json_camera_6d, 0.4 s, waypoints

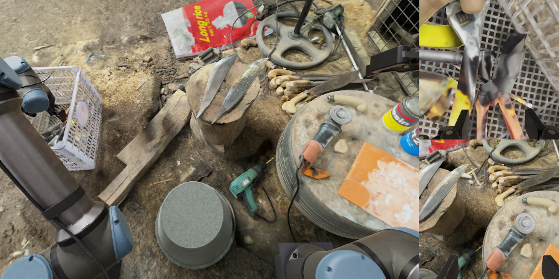R 351 -131 444, -1 -5 100, 100 1 1, 87. L -681 -103 1029, -14 46 87, -88 -47 11, 61. Camera 982, 1 -44 -90
{"right": {"position": [0.351, -0.131, 0.444], "rotation": [0.012, -0.999, -0.050, 1.000, 0.012, 0.011], "gripper": 0.087}, "left": {"position": [-0.681, -0.103, 1.029], "rotation": [-0.464, 0.750, -0.471, -0.875, -0.471, 0.112], "gripper": 0.061}}

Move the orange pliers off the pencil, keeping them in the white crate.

{"right": {"position": [0.351, -0.131, 0.444], "rotation": [0.012, -0.999, -0.050, 1.000, 0.012, 0.011], "gripper": 0.087}, "left": {"position": [-0.691, -0.128, 1.067], "rotation": [-0.156, 0.852, -0.499, -0.968, -0.233, -0.095], "gripper": 0.060}}
